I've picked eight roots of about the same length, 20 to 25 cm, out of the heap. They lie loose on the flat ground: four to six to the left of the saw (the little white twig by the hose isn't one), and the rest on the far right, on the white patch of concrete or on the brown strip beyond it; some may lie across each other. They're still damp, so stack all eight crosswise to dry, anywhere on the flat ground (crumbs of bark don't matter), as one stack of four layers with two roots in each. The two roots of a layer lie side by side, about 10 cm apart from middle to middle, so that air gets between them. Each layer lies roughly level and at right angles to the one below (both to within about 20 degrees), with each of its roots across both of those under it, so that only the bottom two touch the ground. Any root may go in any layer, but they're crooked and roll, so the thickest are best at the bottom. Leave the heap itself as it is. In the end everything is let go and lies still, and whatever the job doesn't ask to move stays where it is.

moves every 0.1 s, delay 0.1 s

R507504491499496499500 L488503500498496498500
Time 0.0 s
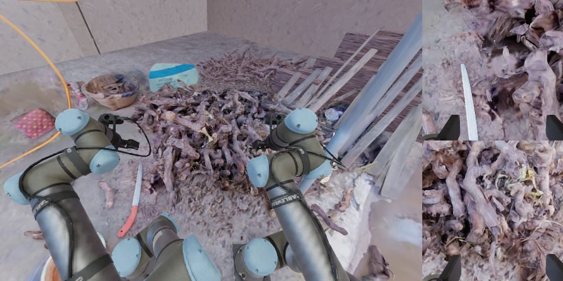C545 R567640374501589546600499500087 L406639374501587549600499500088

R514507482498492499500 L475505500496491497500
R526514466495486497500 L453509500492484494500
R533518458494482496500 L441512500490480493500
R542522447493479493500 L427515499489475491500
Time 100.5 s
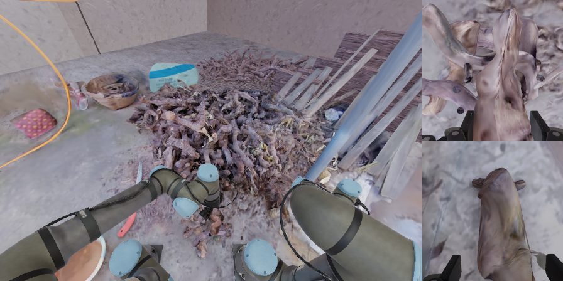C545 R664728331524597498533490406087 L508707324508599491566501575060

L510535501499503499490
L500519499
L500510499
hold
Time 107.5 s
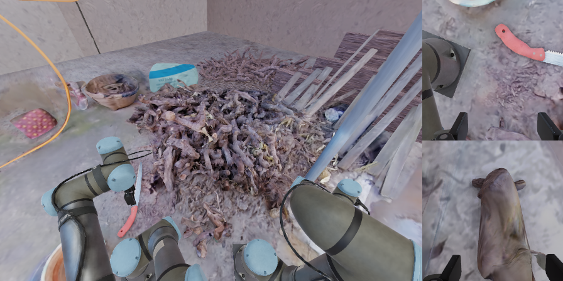C545 R664728331524597498533490406087 L406678333494599487454509588074

L420496511502475505500
L420497511502476504500
L420498511502477503500
L419499510503478502500
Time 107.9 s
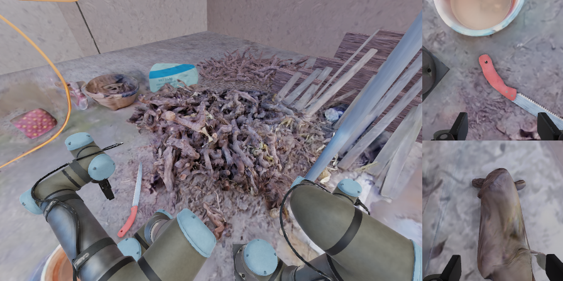C545 R664728331524597498533490406087 L373677338493599488427503568074

L420499510503478502500
R503509498500500499500 L420500510504479501500
R506517497501500497500 L420500510504479500500
R509529496501500497500 L419500509505480499500
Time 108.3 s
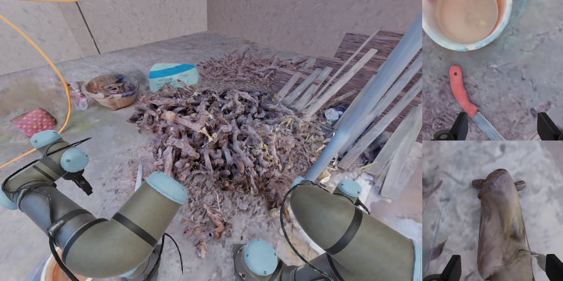C545 R665730331525597499533490406087 L348677341494599490413500549074

R510534497 L419500508505480499500
R510536498 L426501507506482498500
R509533499 L432501506506483498500
R506525499 L449500504505487498500
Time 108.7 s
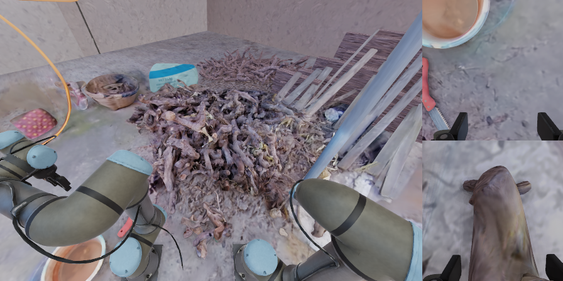C545 R669742330527596499533490406087 L320677344498600496404499527074

R505519500 L461500503504490498500
R503509500 L481500501502495498500
R501504500 L492501500
L500500500
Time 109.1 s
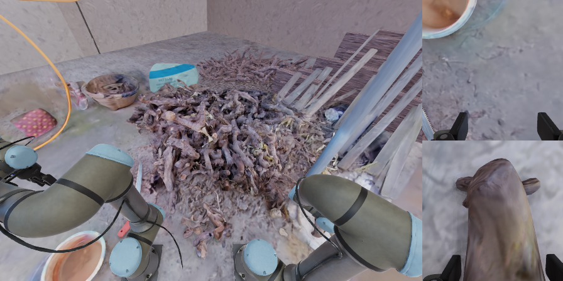C545 R670747330527596499533490406087 L311677345500600500402500518074

hold
hold
R500499501501500499460
R500499501501500499460
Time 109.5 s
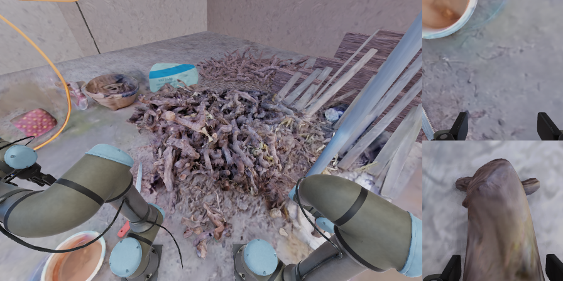C545 R670747330527596500533490406080 L311677345500600500402501518074

R500499500500500500460
R500499500500500500460
R500499500500500500460
R501499501500500499460
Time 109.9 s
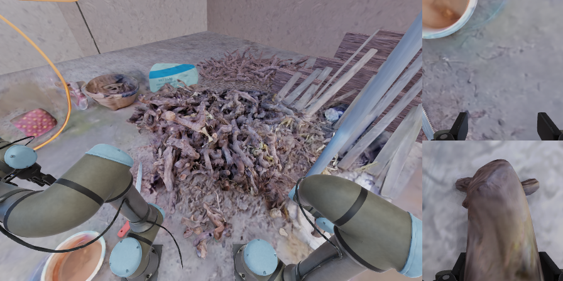C545 R670747330527596500533490406073 L311677345500600500402501518074

R500499500
hold
hold
hold
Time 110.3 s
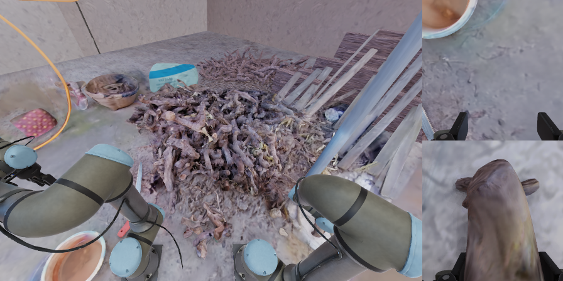C545 R670747330528596499533490406073 L311677345500600499402501518074

hold
R500488500
R500475500
R498460499501501500490
R495455498501502500490
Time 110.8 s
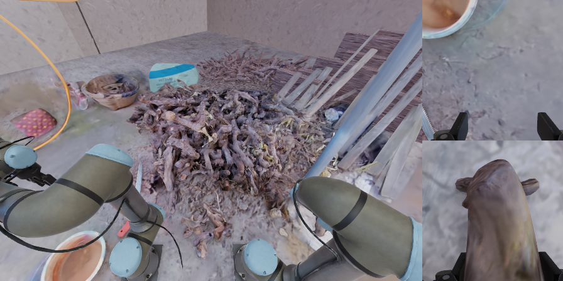C545 R669737329527596499532490406073 L311677345500600499402501518074

R478453492502508500490
R463455487503514500490
R443459483504520500490
R435462482504522500490
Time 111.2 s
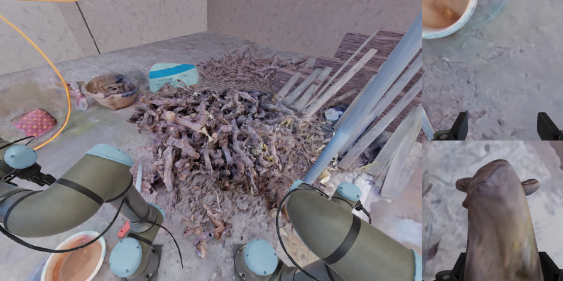C545 R658723326527596498518493402073 L311677345500600499402501518074

R428464486504523501490
R427465490504522501490
R426465498503520502490
R426466502503518502490
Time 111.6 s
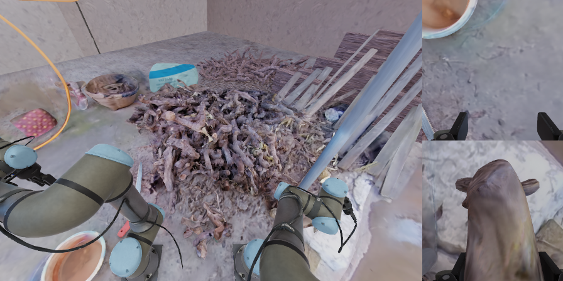C545 R631710322525597496490498401073 L311677345500600499402501518074

R426466508502517502490
R426466511501516501490
R425467514499516501490
R425469515499515501490
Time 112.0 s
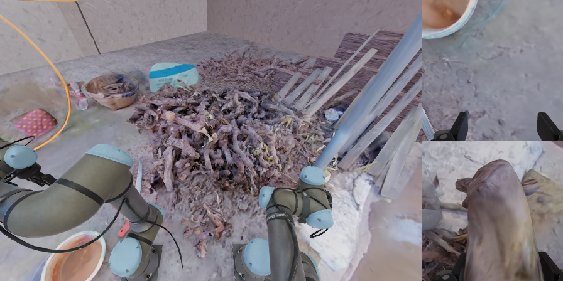C545 R604697325521597491469499405073 L311677345500600499402501518074

R424472516497516501490
R424474515496516501490
R422478513495518500490
R421481512496518499490
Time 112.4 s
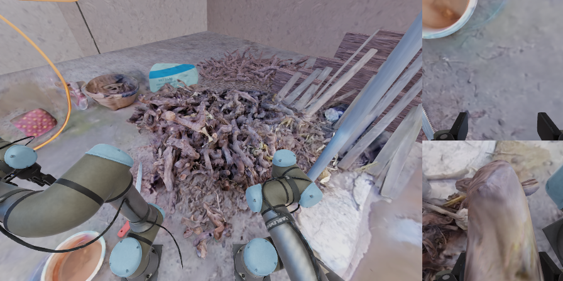C545 R576688331518597483450494414073 L311677345500600499402501518074

R419487508497520498490
R419491504498520497490
R419499496500522496490
R419505491502524495490
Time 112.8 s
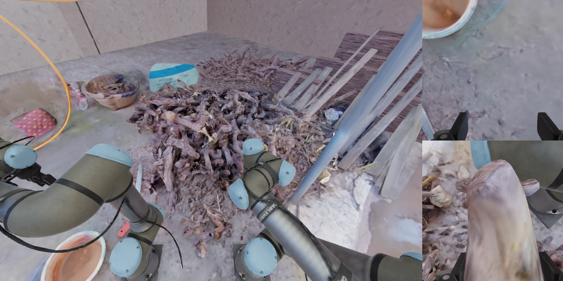C545 R542684332515596476426495433073 L311677345500600499402501518074

R420512484504525495490
R423517479505525495490
R426521473504525494490
R427524470503525494490
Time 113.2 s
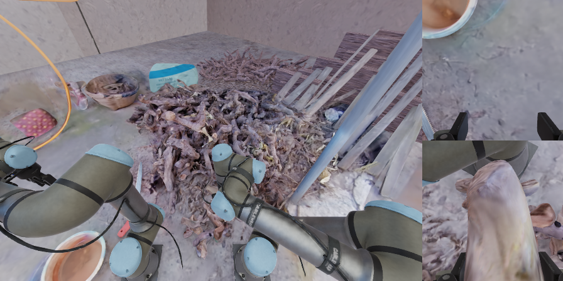C545 R514690324514596477409504460073 L311677345500600499402501518074

R431528468501524493490
R434530467500522493490
R449534473499517494490
R461536479498513496490
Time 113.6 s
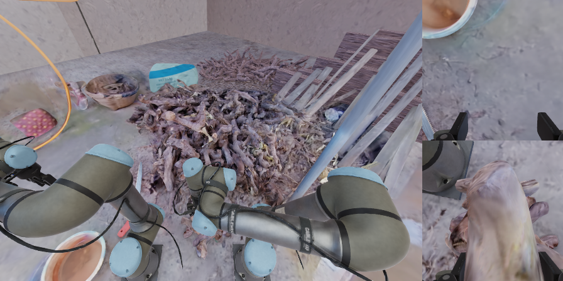C545 R493700315515595473402510483073 L311677345500600499402501518074

R481536489499507498490
R491533494499503498490
R500520499
R500509500
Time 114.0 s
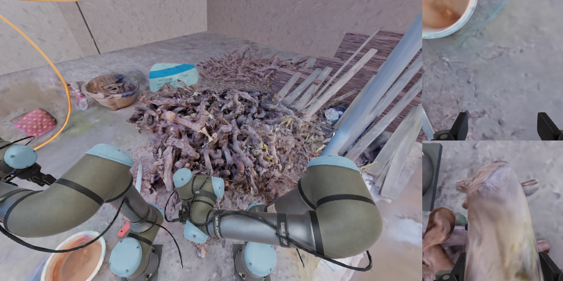C545 R488711312516595471402513488073 L311677345500600499402501518074

hold
hold
R500503499500500501490
R500506498500500502490
R500508498500500503490
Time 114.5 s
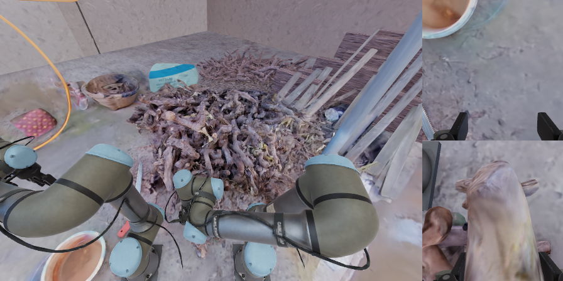C545 R488713311514595471401511488073 L311677345500600499402501518074

R500508498499500503490
R500508498
R500508498499501502490
R500509499500501502490
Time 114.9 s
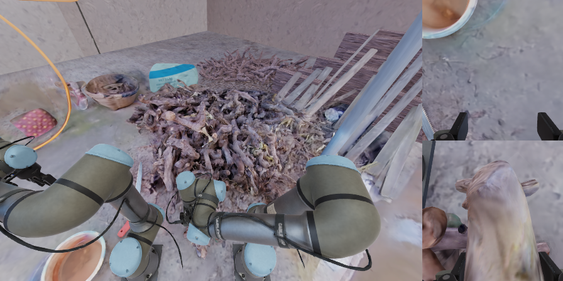C545 R488715311512595471401509488073 L311677345500600499402501518074

R500509498500501503490
R500507499
R500505499
R500504500
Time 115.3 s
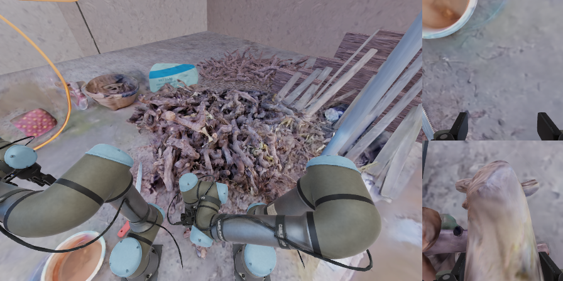C545 R488718311509595470401506489073 L311677345500600499402501518074

R500504500
R500503500
R500502500
R500502500
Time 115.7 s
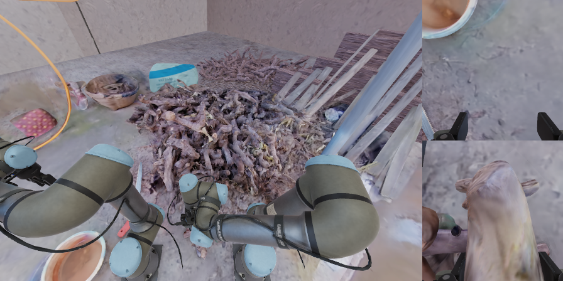C545 R488719311509595470401506489073 L311677345500600499402501518074

R500502500
R500503500
R501502500
R500502500
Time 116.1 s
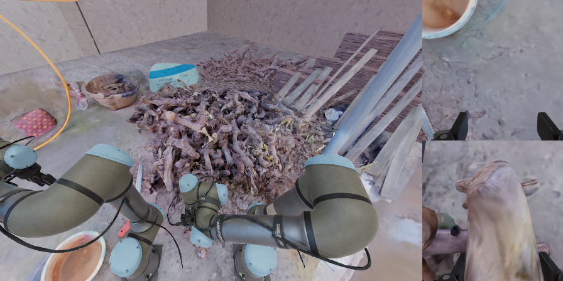C545 R488719311509595470401506489073 L311677345500600499402501518074

R500502500
R500502500
R500503500
hold
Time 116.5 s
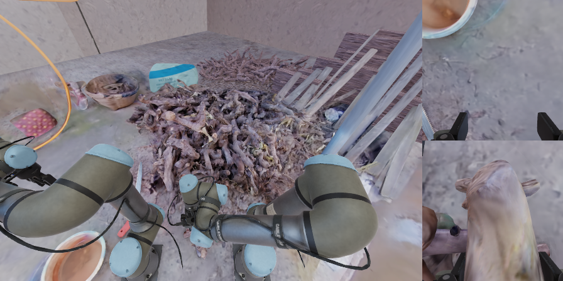C545 R487720311509595470401506489073 L311677345500600499402501518074

hold
hold
hold
R501500500500500500514
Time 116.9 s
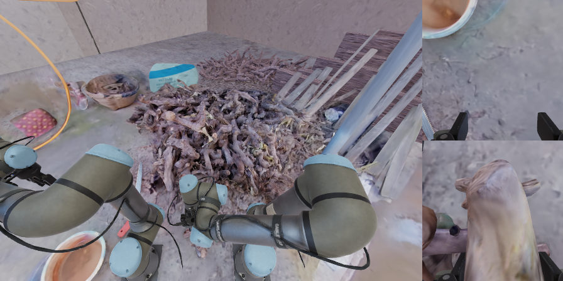C545 R487720311509595470401506489073 L311677345500600499402501518074

R501500500500500500514
R501500500500500500514
R501500500500500499511
R500492503
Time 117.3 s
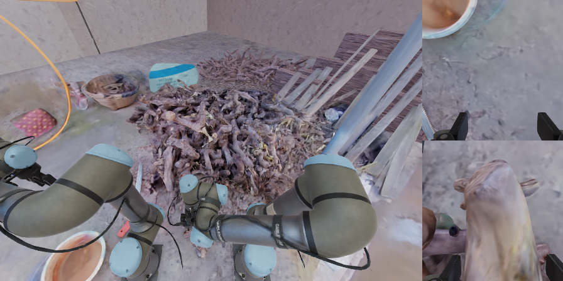C545 R488720310509595470401506489087 L311677345500600499402501518074

R498485505
R495469510
R495459513
R498446520503500502500
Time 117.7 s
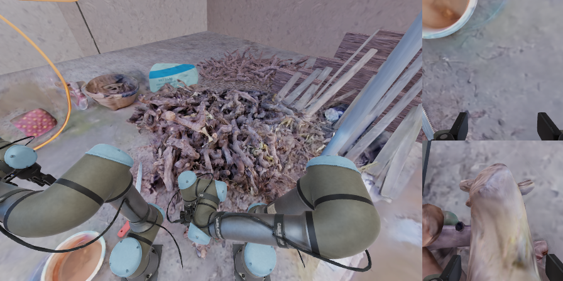C545 R487709314510595471401507489087 L311677345500600499402501518074

R502441523505500503500
R507441525508500503500
R509446525509500503500
R509459520509500503500
